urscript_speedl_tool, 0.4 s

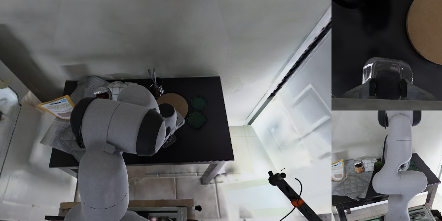R -2 1064 405, 0 100 0, 78 0 63, 35. Camera 1105, 0 89 46, 100 0 0

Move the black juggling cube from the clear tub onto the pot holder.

speedl(in_tool([0.002, -0.003, -0.148, 0.00, 0.00, 0.00]), a=5)
rq_move(149)
